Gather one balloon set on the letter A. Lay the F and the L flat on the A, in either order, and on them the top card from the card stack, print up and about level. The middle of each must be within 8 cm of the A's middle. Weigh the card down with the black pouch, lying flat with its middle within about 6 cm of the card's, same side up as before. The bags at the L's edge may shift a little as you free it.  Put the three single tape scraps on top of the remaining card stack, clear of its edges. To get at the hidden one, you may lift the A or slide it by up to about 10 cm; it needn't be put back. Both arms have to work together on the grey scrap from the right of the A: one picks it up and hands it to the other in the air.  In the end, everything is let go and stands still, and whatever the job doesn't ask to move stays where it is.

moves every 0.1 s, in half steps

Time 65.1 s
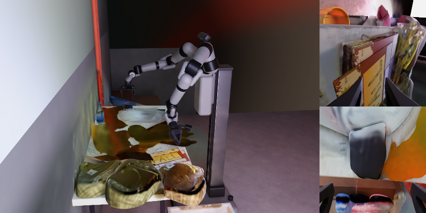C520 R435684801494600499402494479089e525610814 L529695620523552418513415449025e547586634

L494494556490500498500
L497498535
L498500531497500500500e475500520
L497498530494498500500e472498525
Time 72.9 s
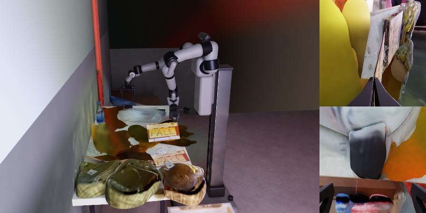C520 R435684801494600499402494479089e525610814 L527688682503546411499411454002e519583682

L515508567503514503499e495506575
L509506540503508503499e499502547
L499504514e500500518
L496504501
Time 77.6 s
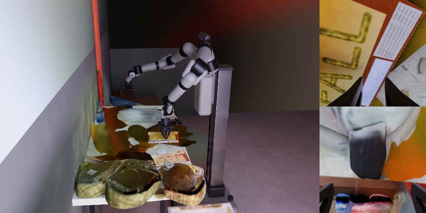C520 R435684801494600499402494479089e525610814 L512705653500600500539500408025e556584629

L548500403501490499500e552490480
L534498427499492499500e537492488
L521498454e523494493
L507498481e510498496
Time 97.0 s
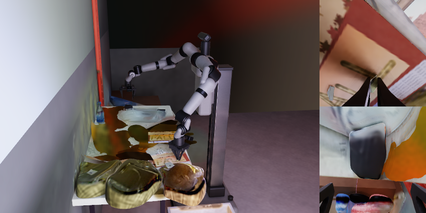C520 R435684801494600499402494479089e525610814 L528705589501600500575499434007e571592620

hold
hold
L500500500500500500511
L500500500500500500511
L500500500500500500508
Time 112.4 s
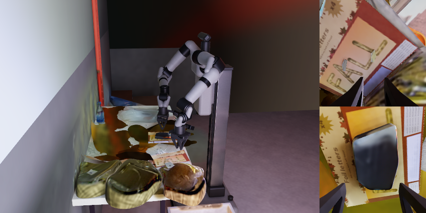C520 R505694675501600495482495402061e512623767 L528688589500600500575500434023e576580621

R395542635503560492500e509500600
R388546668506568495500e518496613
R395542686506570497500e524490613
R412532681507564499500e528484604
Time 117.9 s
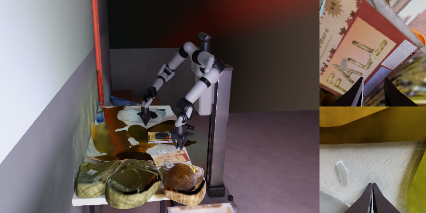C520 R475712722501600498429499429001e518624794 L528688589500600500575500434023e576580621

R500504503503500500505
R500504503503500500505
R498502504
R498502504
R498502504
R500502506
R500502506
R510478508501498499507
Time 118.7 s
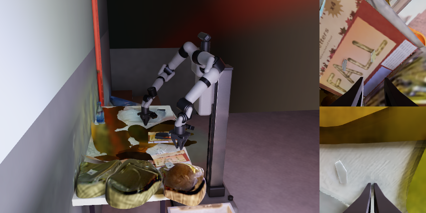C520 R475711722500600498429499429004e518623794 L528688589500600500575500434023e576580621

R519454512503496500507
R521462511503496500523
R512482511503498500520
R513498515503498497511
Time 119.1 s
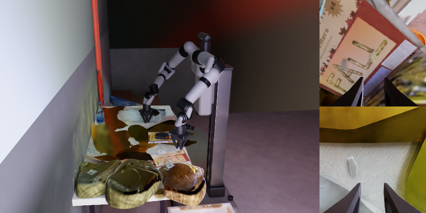C520 R478706723499600498431498428026e519621797 L528688589500600500575500434023e576580621

R515498514
R512494505
R514494504501498499500
R514494506
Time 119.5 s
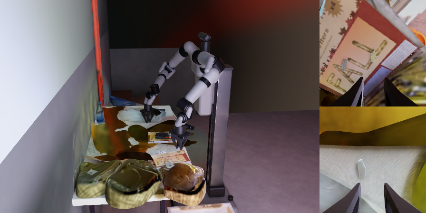C520 R480706724500600499432499427027e519620798 L528688589500600500575500434023e576580621

R511494509503498500500
R510494508
R510494508
R510494508503498500500
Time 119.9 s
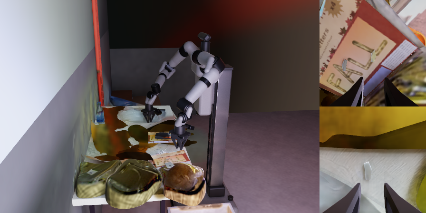C520 R482706724500600499433499426027e520619799 L528688589500600500575500434023e576580621

R511494509
R507494507
R500494506
R498496504
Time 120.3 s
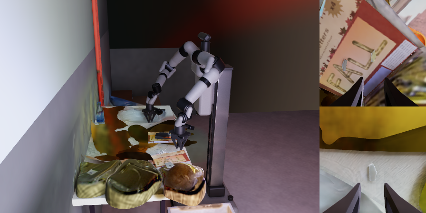C520 R484706725500600499433500426027e520619800 L528688589500600500575500434023e576580621

R498496504
R500496506
R498496504
R500496503
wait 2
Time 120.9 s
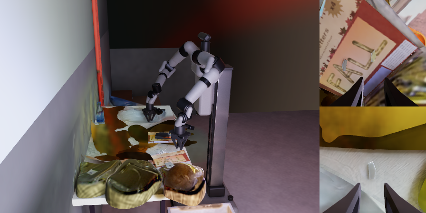C520 R483705725499600500433499426027e520618800 L528688589500600500575500434023e576580621

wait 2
R500504503
R500508503
R500510503
R500510500
R500512500499502499500
R501512499
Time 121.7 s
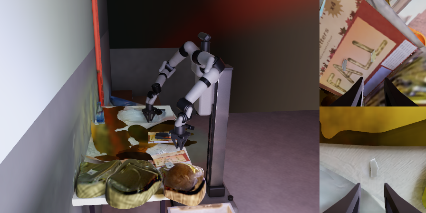C520 R483706726499600501433500426027e520618800 L528688589500600500575500434023e576580621

R501512499
R501510499
R499510496497502500500
R499512496
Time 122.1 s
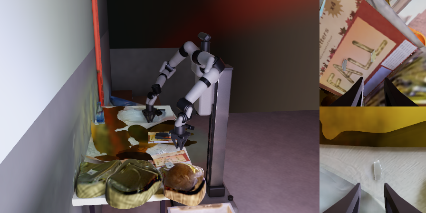C520 R483708727500600502432501427027e520619800 L528688589500600500575500434023e576580621

R499514496
R497510494
R498508491
R498506491
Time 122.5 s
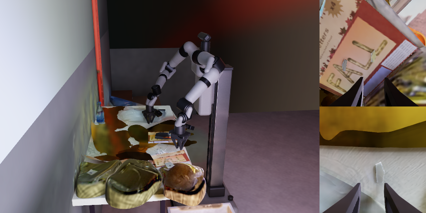C520 R483710728500600502431502427027e520620800 L528688589500600500575500434023e576580621

R498506491
R498506491
R498508491
R498508489
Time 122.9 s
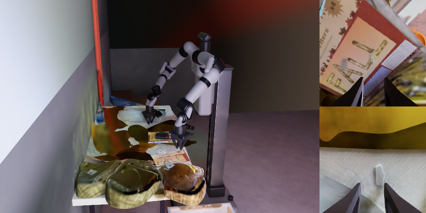C520 R483711728500600502431502427027e520620799 L528688589500600500575500434023e576580621

R498508491
R498506491
R500500500500500500500
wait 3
R499504496
R499504496
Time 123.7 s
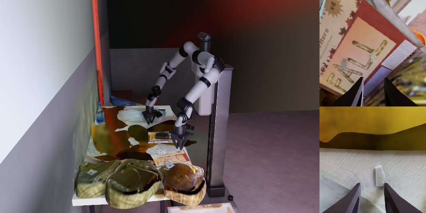C520 R483711728500600502432502427027e520621799 L528688589500600500575500434023e576580621

R499504499500500500479
R500504500500500500479
R499504499499500501490
R500504497
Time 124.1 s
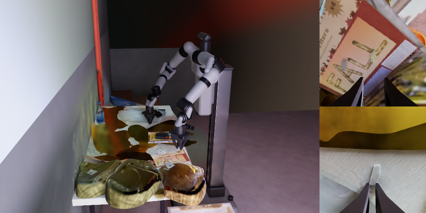C520 R483711728500600502432502427006e520621799 L528688589500600500575500434023e576580621

hold
hold
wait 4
R501460499
R501418499
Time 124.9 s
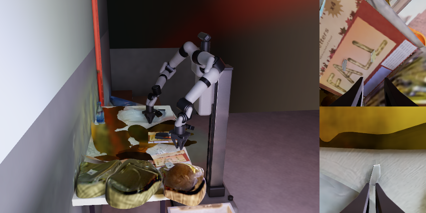C520 R484707727500600501432501427006e520619800 L528688589500600500575500434023e576580621

R497390500
R494392505
R495436510
R497476505
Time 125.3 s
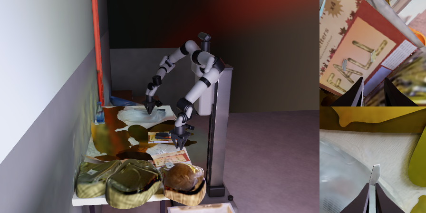C520 R482690726498600500433499426006e520610804 L528688589500600500575500434023e576580621

R505500506
R505500506
R505500506
R505500506
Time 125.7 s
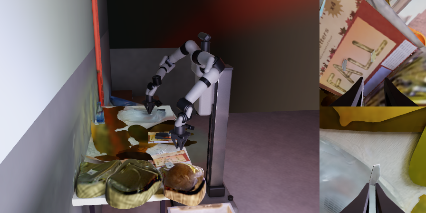C520 R483690727499600501432499426006e520610804 L528688589500600500575500434023e576580621

R503500503
hold
R500502497e499500499
R502506490496496498500e499504496
R503514479492490497500e497508494
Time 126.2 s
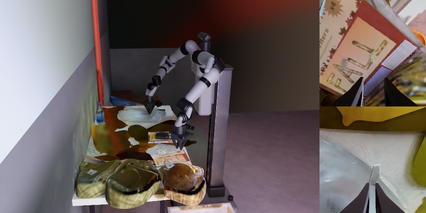C520 R483691727500600501433501426006e520610804 L528688589500600500575500434023e576580621

R505520463485484498500e496512490
R507524451478482496500e495516488
R512524441473480494506e495520486
R515524433468480494500e495524483
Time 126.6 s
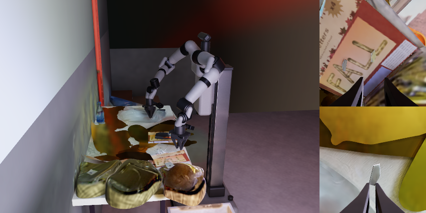C520 R485696719505599487443492418006e519613801 L528688589500600500575500434023e576580621

R521520422462478491500e494524481
R529514418458480489500e494526478
R530504414452482489500e496526477
R534492413450482486500e496528477
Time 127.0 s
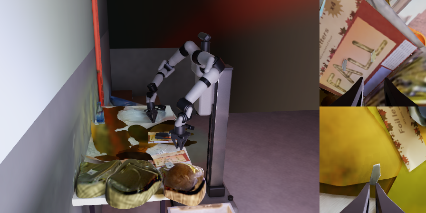C520 R491699704517590460454472416006e518617798 L528688589500600500575500434023e576580621

R536480417447486483500e496528474
R537468418443490481500e497528476
R537456424440492481500e499528474
R531446432442496480500e499526474
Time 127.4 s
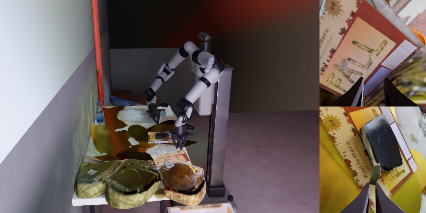C520 R499693690532565431454447428006e517623793 L528688589500600500575500434023e576580621

R524436443443498479500e499524474
R517430453444500480500e500524476
R510430464447502480500e501522477
R506430473452504479500e500520479
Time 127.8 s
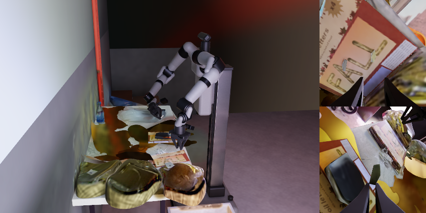C520 R503680682540531414446432451006e517627789 L528688589500600500575500434023e576580621

R501436483456506481500e501518480
R496442490461506484500e501514483
R493452495470506487500e501512486
R492462497475504490500e501510489
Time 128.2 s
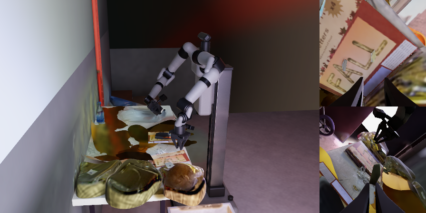C520 R502670681539506408437429468006e517629786 L528688589500600500575500434023e576580621

R495474497483502493500e500508492
R496486496492502497500e502504496
R499490496
R497490497
R499490499
R500490497
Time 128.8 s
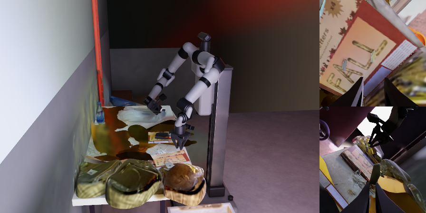C520 R502669681539502408436429472006e518630785 L528688589500600500575500434023e576580621

R497492497
R499496499
R500496497
hold
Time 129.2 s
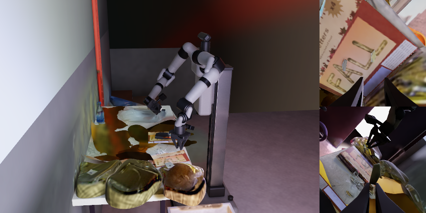C520 R502668681539500408435429473006e518630785 L528688589500600500575500434023e576580621

L495506518504500502500e499504499
L480518564521500505500e495514497
L461532627545500511500e489532491
L445534684567500515500e486550488
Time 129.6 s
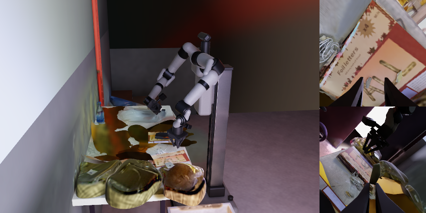C520 R502668681539500408435429473006e518630785 L522691605494598520575518436023e575584620

L442520726584498519500e486564488
L457498740594494518500e493572490
L465466730598490517500e500578492
L469436702600486515500e507578496
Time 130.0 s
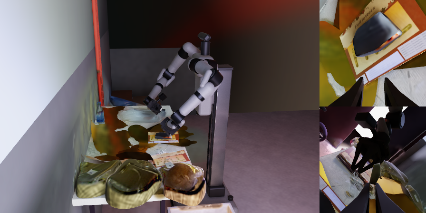C520 R502668681539500408435429473006e518630785 L511687651478563575571563469023e574598618

L483418666596484511500e514576498
L488410624587482510500e520568501
L491414583575482508500e521556503
L497434548556486503500e520542504
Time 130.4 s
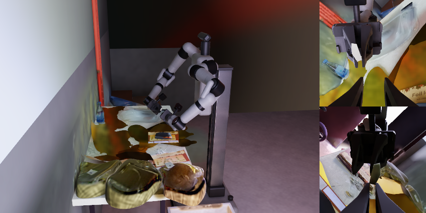C520 R502668681539500408435429473006e518630785 L507670674465511593567572517023e577610618

L499458525534490502500e513526502
L498480510514496501500e506510500
L500494503
L499496499
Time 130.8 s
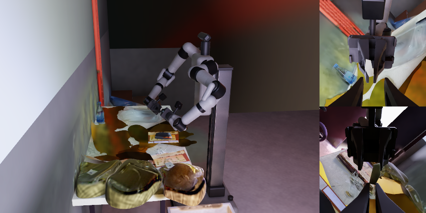C520 R502668681539500408435429473006e518630785 L507666677461501592566570527023e579613619

hold
hold
L495492507505500490500
L492490515508500479500
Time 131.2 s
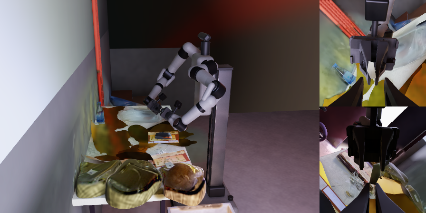C520 R502668681539500408435429473006e518630785 L506665678461500592570566529023e579613619

L494494511506500486500
L491494508503500492500
L492496512502500490500
L492498512502500490500
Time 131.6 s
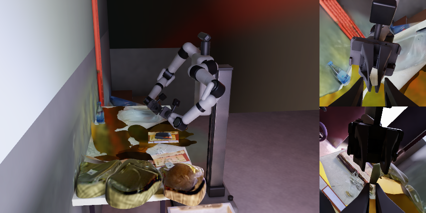C520 R502668681539500408435429473006e518630785 L505664680461500592575559531023e578612619

L494498508
L494500508
L494502511
L495500512
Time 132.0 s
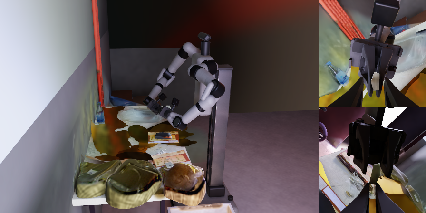C520 R502668681539500408435429473006e518630785 L504663681461500592575558532023e578612619

L495500512
L497502508
L500502506
L500502503
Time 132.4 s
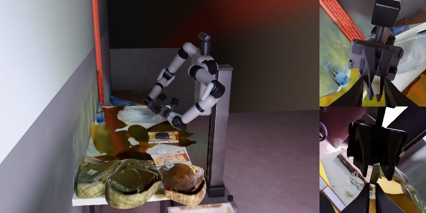C520 R502668681539500408435429473006e518630785 L504663682462500592575558532023e578612619

hold
L500502503
L500502503
hold
hold
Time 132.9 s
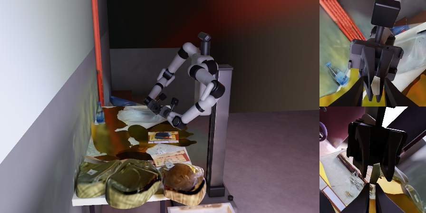C520 R502668681539500408435429473006e518630785 L504663682461500592575558532023e578612619

hold
L501502501499500499493
L501504501500500500493
L501502501500500500485
L500502497500500500490
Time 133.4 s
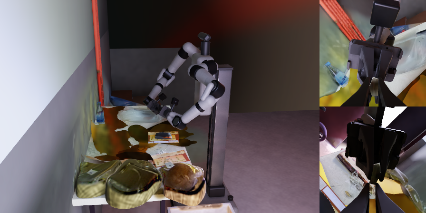C520 R502668680538500408435429473006e518630785 L504663683462500592576557531008e578612619

hold
hold
hold
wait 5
R501500501500500500516
